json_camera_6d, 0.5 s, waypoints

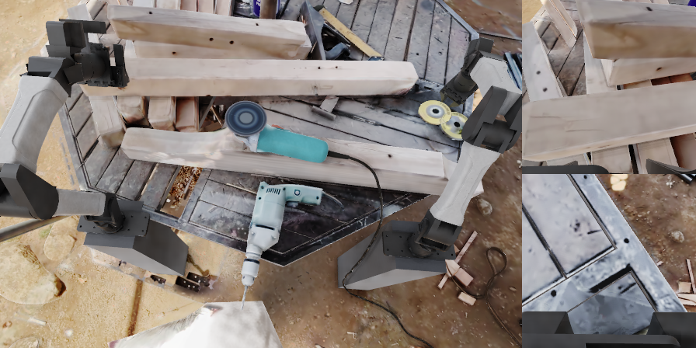R 641 -244 1092, 35 11 93, 62 71 -32, 26. L -402 -257 860, 3 -41 91, 100 7 0, 74. Camera 901, 1 -41 -91
{"right": {"position": [0.641, -0.244, 1.092], "rotation": [0.699, -0.692, -0.181, 0.623, 0.714, -0.320], "gripper": 0.026}, "left": {"position": [-0.402, -0.257, 0.860], "rotation": [0.060, -0.911, -0.407, 0.998, 0.067, -0.003], "gripper": 0.074}}

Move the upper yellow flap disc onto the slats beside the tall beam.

{"right": {"position": [0.607, -0.226, 1.078], "rotation": [0.687, -0.696, -0.209, 0.626, 0.713, -0.315], "gripper": 0.026}, "left": {"position": [-0.402, -0.257, 0.861], "rotation": [0.060, -0.912, -0.405, 0.998, 0.067, -0.004], "gripper": 0.074}}
